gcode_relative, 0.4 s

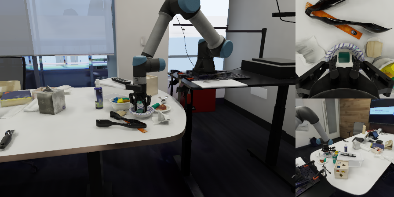R 537 339 46, 0 0 -100, 79 -62 0, 53. Camera 712 1554 478, -17 -94 -29, -98 18 -1

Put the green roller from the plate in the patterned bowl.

G91 G1 X-0.3 Y0.8 Z14.5 A0.1 B0.0 C0.3 S54.4
